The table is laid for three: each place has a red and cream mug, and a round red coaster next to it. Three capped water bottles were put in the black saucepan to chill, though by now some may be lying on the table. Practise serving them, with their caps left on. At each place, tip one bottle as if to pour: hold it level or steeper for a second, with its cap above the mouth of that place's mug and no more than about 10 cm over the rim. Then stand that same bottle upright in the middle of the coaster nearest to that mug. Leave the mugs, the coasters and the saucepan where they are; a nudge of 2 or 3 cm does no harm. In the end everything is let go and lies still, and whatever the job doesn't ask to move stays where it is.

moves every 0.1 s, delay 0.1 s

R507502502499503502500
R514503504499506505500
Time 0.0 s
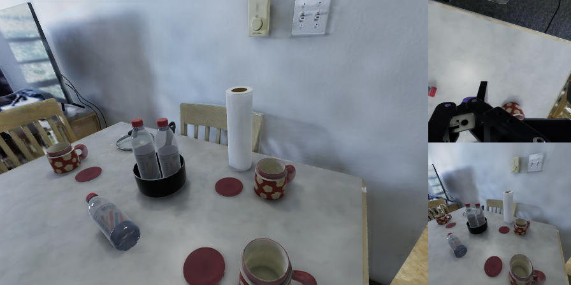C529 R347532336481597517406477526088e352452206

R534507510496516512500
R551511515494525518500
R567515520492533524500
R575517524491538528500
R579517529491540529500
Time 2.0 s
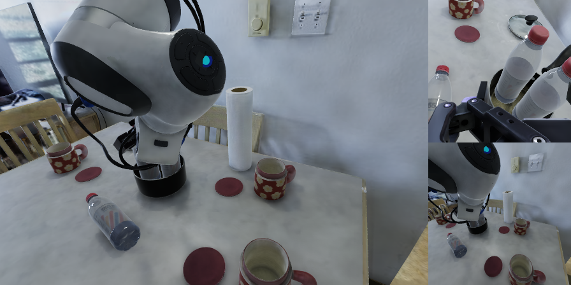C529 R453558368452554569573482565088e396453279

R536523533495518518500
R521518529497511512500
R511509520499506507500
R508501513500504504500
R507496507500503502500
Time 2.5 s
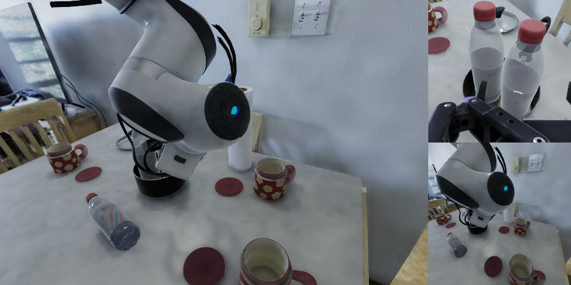C529 R463567377457549575586499550088e404462288

R507494505500502502500
R506495504
R506495503
R505497503
R503498502
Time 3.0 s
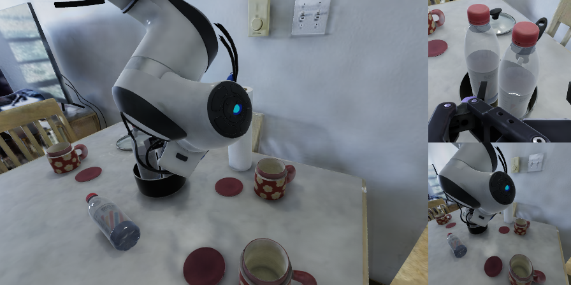C529 R464566378457549576587500549088e404463288

hold
hold
hold
hold
hold
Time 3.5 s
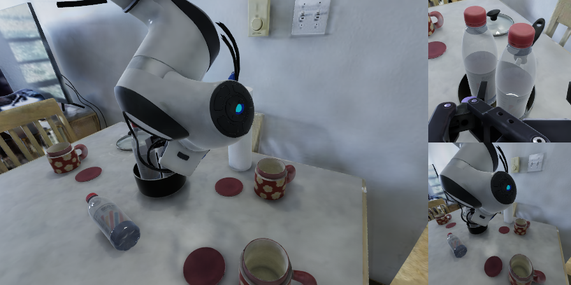C529 R465566378457548576587501549088e405463288

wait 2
R496505505
R492511510
R483526522
R477539532
R477544535
R480545534499500497500
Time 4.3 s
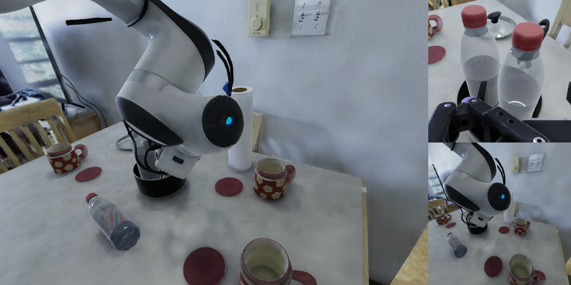C529 R460572384456546577588503548088e405466291

R487536527499500496500
R493526520499500496500
R498515511500500496500
R502508505500500496500
R503504501500500496500
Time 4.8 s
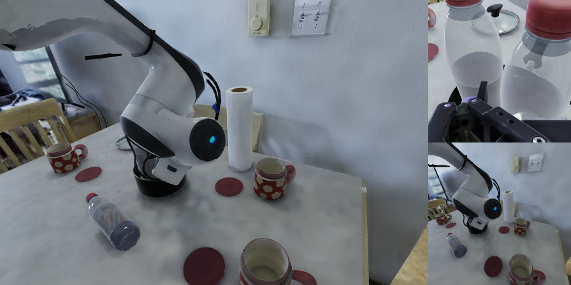C529 R455582393456547577588503548088e406472297

R502503500500499496500
R502503500499499496500
R502503499499499496500
R501504499499500497500
R499503499
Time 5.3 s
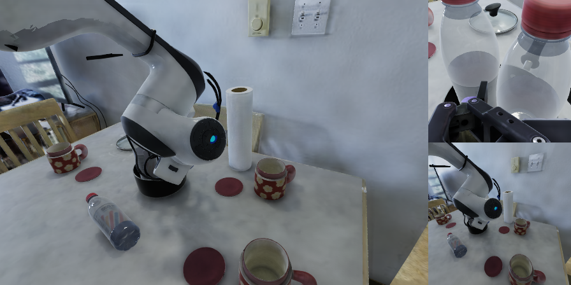C529 R456582393457547577588502548088e406472297

R498502499
R498502499
R499501498
R499501498
R499500498
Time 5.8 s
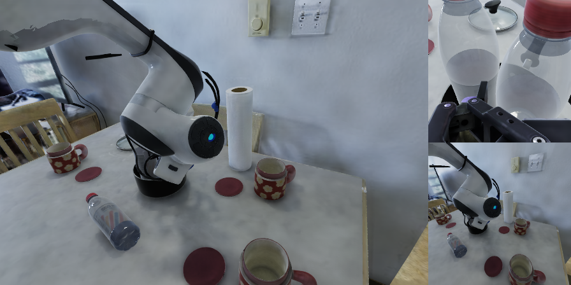C529 R456583394457548576587500548088e406472297

R499500498
R499500498
R499499499
R499499499
R499499499
R499498500
R499498500500500500460
R499498500501500500460
R499498500501500500460
R499498500500500500460
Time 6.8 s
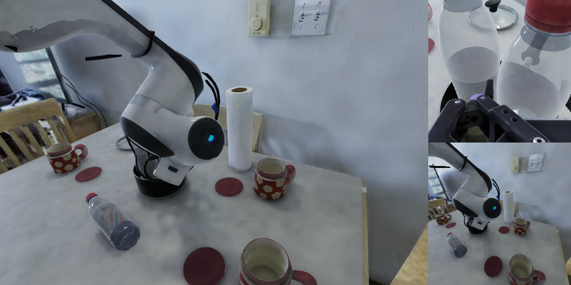C529 R455584393458549576588501548071e406472298

R499498500500500500460
R499498500500500500460
R499498500500500500460
R499498500500500500460
hold
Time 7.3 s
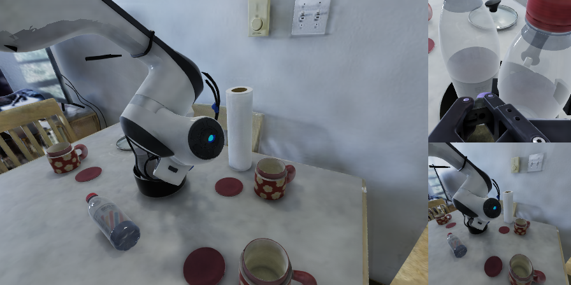C529 R455584393457549576588501548064e406472297

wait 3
R501492500
R501485500
R501469500
R500456499
R500448498
R499445496
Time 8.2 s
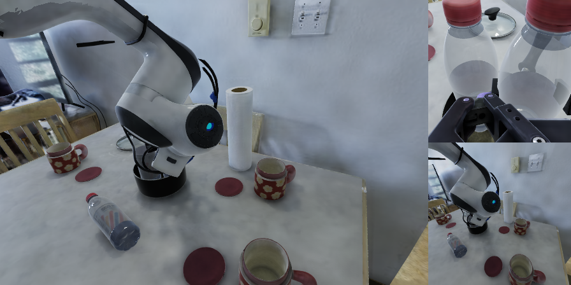C529 R456576394458548577588499548064e404468295

R498456496
R497468495
R497485495
R498496496
R499502497
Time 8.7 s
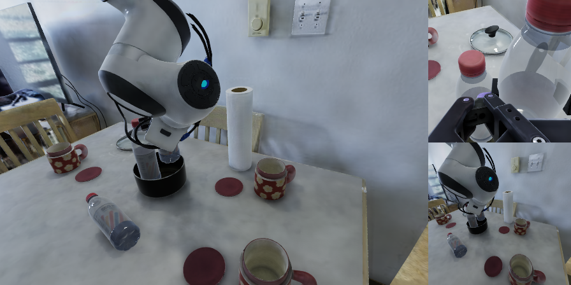C529 R456561394458547578588498548064e400461290

R500503498
R500502498
R501501499
hold
hold
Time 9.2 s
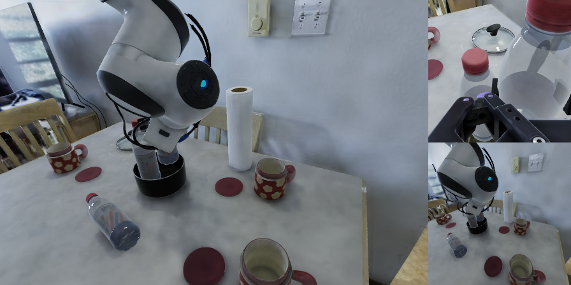C529 R455561393458548577588500548064e399461290

hold
R501499502
R501499502
R501499502
hold
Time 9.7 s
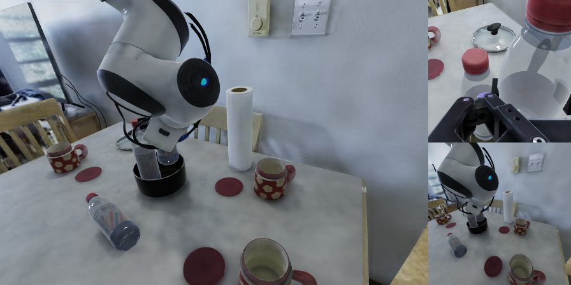C529 R455561393458549576588501548064e399461290

hold
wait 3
R503495499
R506489498
R522479494
R537472490501502500490
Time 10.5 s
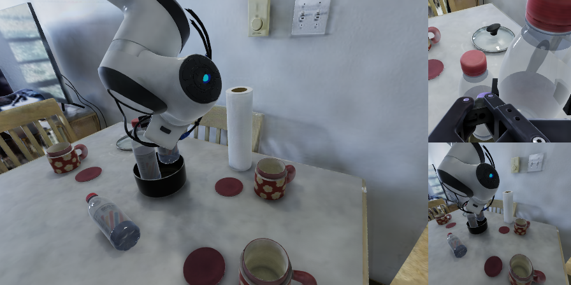C529 R456560393458549576588501548064e400461289

R559471483500503499490
R574474479500504498490
R584484476496504490490
R588495477493504482490
R586504481488503472490
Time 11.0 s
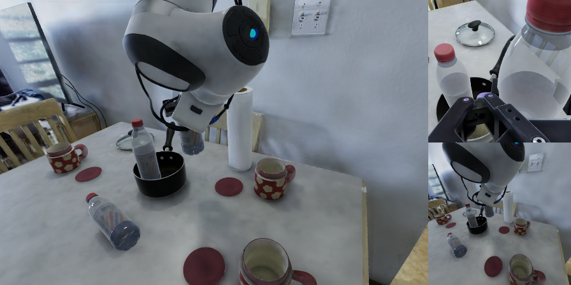C529 R479549385465553577590496544064e404462287

R585510485485503465490
R583514488483503460490
R582517488481502457490
R581521487480501456490
R581524485479501456490
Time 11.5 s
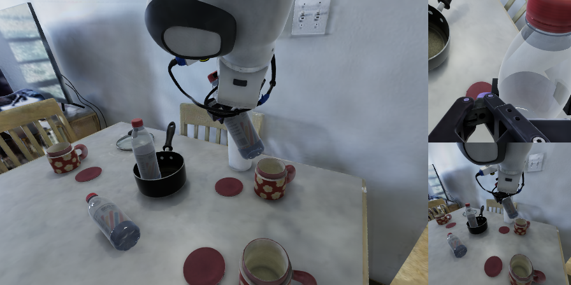C529 R509551376497577564584468543064e406466290

R580527483479501456490
R580529482478501456490
R577532482476501455490
R574533482475501454490
R567533485475500455490
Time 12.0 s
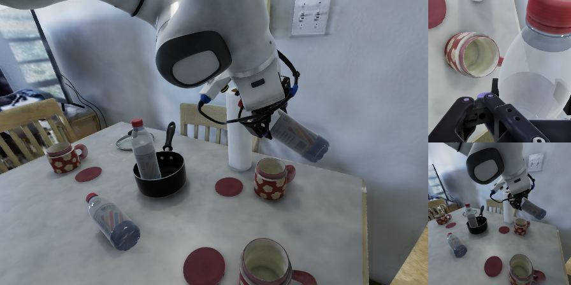C529 R536560368542581540562442553064e405476301

R562534486474500455490
R552531489477499462490
R545529492481499467490
R533523496487499477490
R525517498492499483490
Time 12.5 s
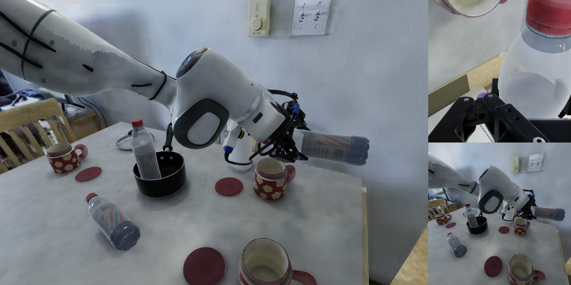C529 R553572363575563519535437569064e407498313

R517508498495499489490
R512500498497499493490
R509496497498499495490
R507496496499500496490
R506498495499500497490
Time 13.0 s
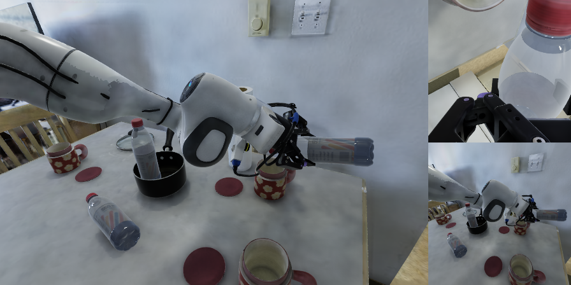C529 R557575364581557517529438572064e408509315

R505501494499500497490
R504502494
R503502496
R503501496
R502500497
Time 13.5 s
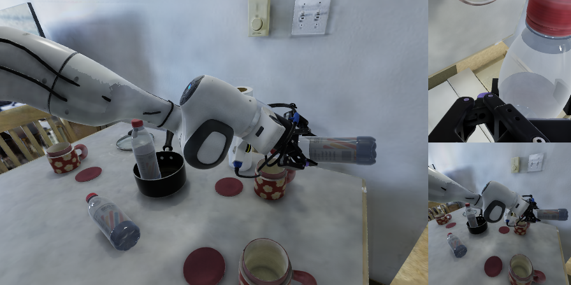C529 R558575363582555516528438573064e408509315

R502498499
hold
R500499502
R499499502
hold
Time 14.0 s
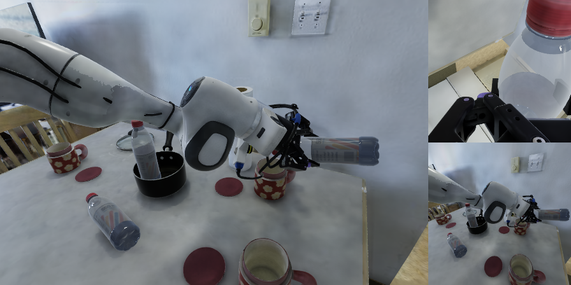C529 R559575362582554516527437573064e408509315

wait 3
R497494501501500503490
R496488501502501505490
R489472503508503514490
R483458505513505524490
R475447506521508534490
R467440507526511540490
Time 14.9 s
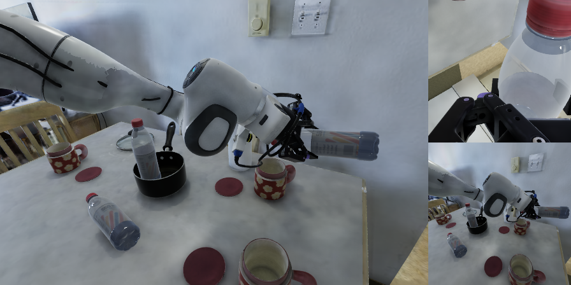C529 R558568364577561518535436568064e408503313

R459441507530513543490
R454447509532514544490
R449457513534515543490
R447466517536516543490
R445477520538516542490
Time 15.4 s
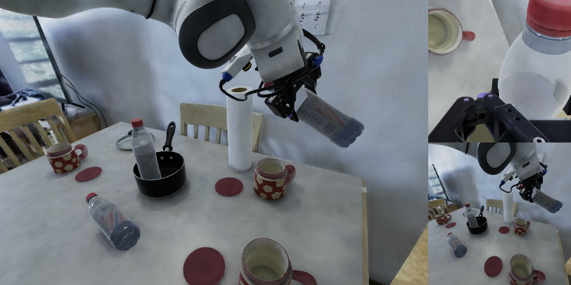C529 R547546368546581537573442536064e408481303

R443485520539516541490
R442498519540515540490
R439508517540515540490
R435523517539515536490
R433534516537516533490
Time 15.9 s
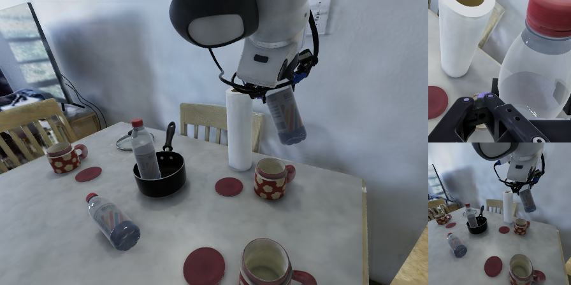C529 R533541377522568570596471498064e409471294

R432550515528517524490
R435562512519518517490
R442570507509518510490
R449574504504516507490
R460566499501512505490
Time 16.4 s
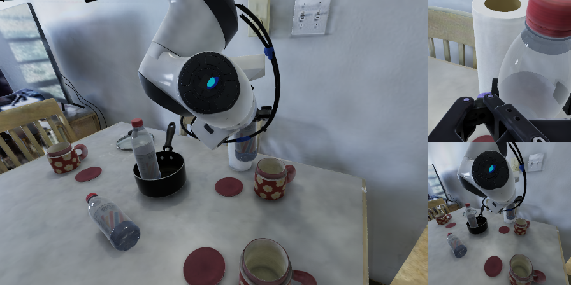C529 R514560385525548584596496474064e407469293

R472559496500509504490
R485549494499507503490
R494541493499505503490
R497533493499504503490
R498526495500503503490
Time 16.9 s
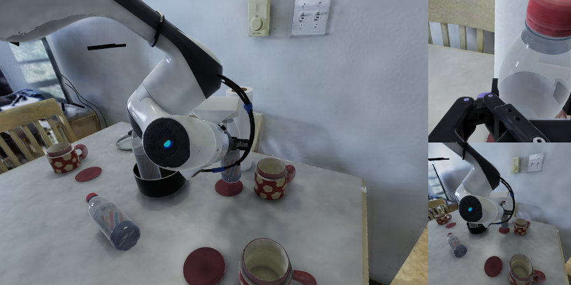C529 R506578386530548582594498467064e406472297

R499517497500503503490
R499512498501502502490
R499508499501502502490
R500507500501502502490
R499507500501502503490
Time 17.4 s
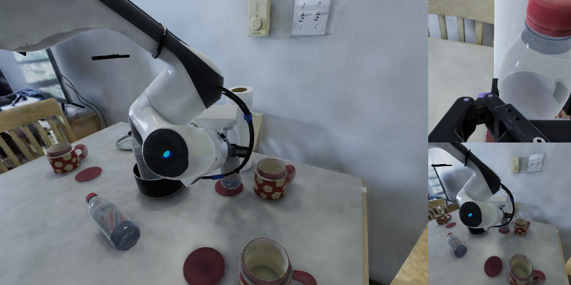C529 R506582385531549582594498466064e407474298

R499507499501502503490
R499507499501502503490
R499505500
R499503501
hold
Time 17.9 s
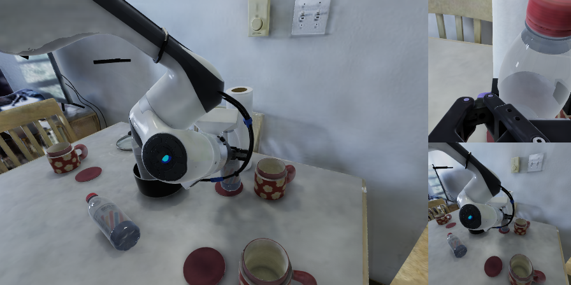C529 R506583385531549581593499465064e407474298

hold
hold
hold
hold
hold
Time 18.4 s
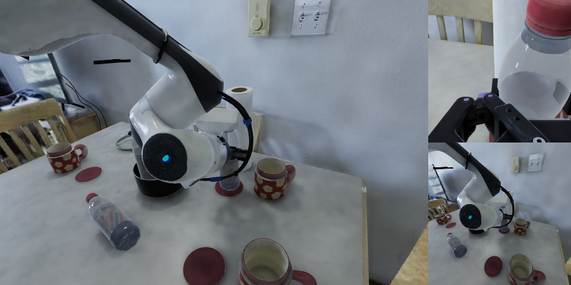C529 R505583385531549582593501464064e407475298

hold
R500500499500500499524
R500500499500500499524
R500500499500500499524
R500500499500500499517
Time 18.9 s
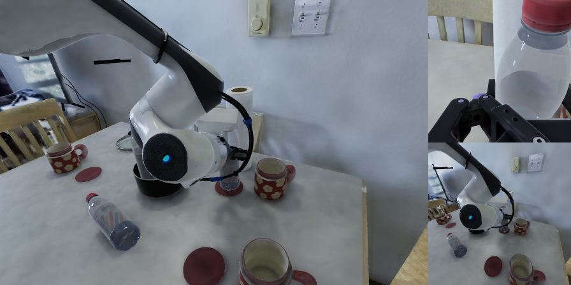C529 R506583385531548582593501464076e407475299

R500500499500500499508
hold
hold
hold
hold
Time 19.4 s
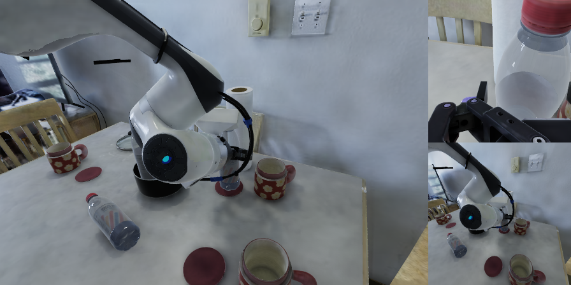C529 R506583385531548582593500464088e407475299

hold
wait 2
R497496493
R495490488
R490478475
R484465464
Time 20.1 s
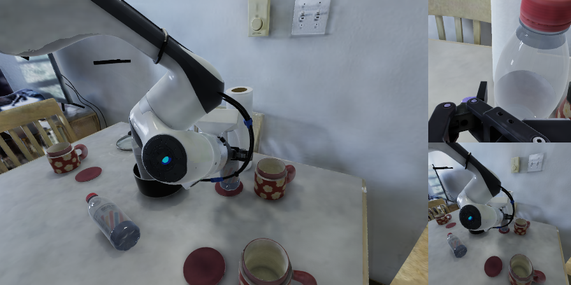C529 R506583384532548582593500464088e407473298

R466454459500494501500
R449449459500488501500
R425451467501479502500
R408455473501474502500
R396463481501471503500
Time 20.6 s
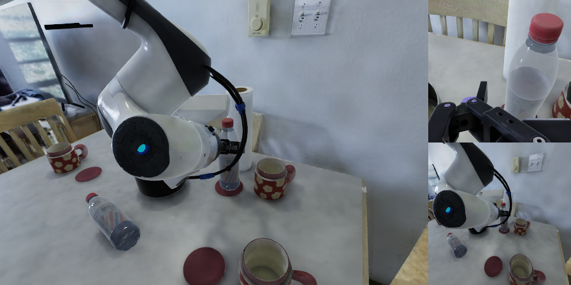C529 R495571375523549584597498475088e401461288

R391468485501470502500
R391474492500469502500
R392480498500468501500
R408491506499473500500
R423501512499477500500
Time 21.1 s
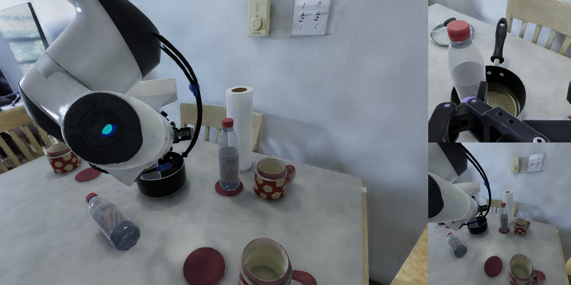C529 R459563374488548587599500513088e392450277

R448508513499485499500
R468511512499491499500
R484509506499495499500
R494506501
R499503500
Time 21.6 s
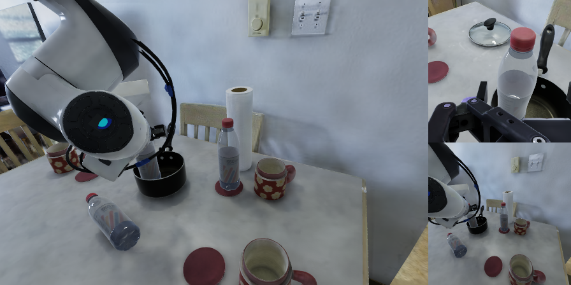C529 R443565379475548584596500529088e389450277

hold
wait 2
R498506506
R496512512
R492526526
R490539540
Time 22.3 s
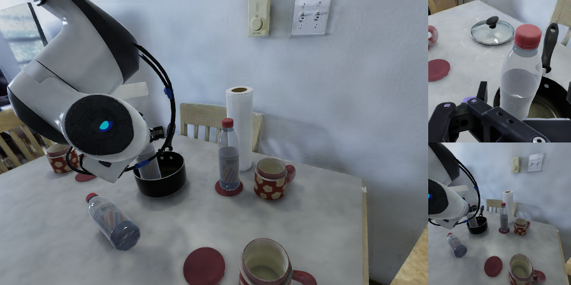C529 R441567380474548584595500530088e390451279

R491545544
R493547544
R498539535
R502530528498502498500
R506518518498502498500
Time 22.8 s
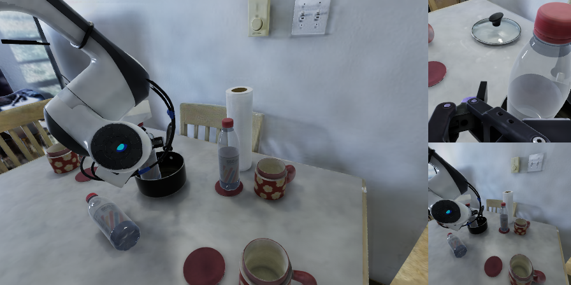C529 R435579392472546584595501531088e393458290

R507509511498502498500
R508504506498502498500
R507502504498503498500
R506502503498503498500
R505503503498503499500
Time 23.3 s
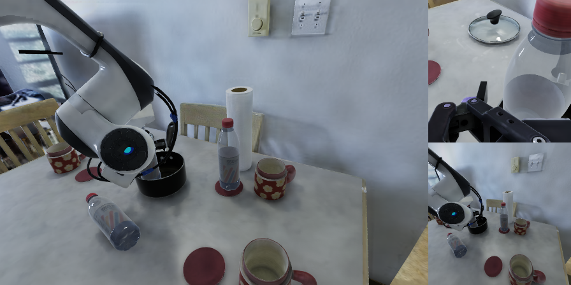C529 R436582395472547584595501531088e395461293

R503502503
R501502502
R500502502
hold
hold
